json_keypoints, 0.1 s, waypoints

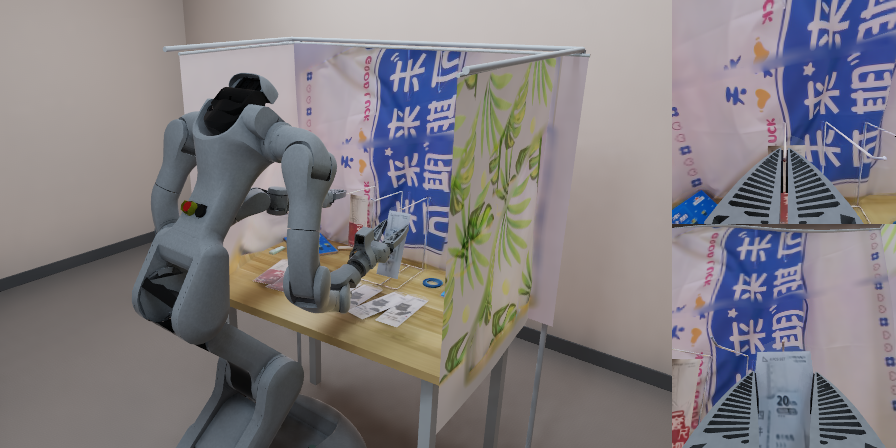R 530 -109 238, 96 8 27, 8 -100 0, 72. L 552 136 300, 98 4 -17, 4 -100 0, 5. Camera -992 -1146 915, 72 61 -34, 65 -76 0
{"right": {"points": [415.3, -118.0, 205.5, 526.7, -63.2, 238.3, 533.9, -154.4, 238.4]}, "left": {"points": [434.3, 131.1, 321.0, 552.9, 123.9, 300.4, 551.9, 148.4, 300.4]}}

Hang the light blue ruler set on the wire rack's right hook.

{"right": {"points": [425.9, -116.0, 200.7, 537.5, -63.0, 233.0, 544.6, -150.1, 233.3]}, "left": {"points": [434.5, 131.1, 322.1, 553.0, 126.4, 301.2, 552.1, 146.4, 301.2]}}
